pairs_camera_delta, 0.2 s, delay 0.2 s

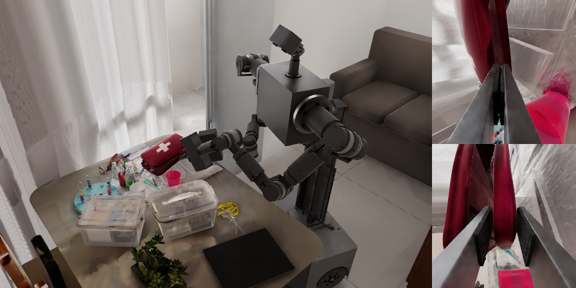R -137 26 1792, -97 15 19, 23 81 54, 23. L -149 58 1671, -56 21 80, 46 88 9, 0. Camera 1120, 0 -83 -56

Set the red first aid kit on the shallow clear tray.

R: position x=+6 y=+21 z=+13 rotation rx=-0.8 ry=+5.8 rz=-8.4 grip=+1 | L: position x=-4 y=+13 z=+12 rotation rx=-0.2 ry=+0.1 rz=-0.3
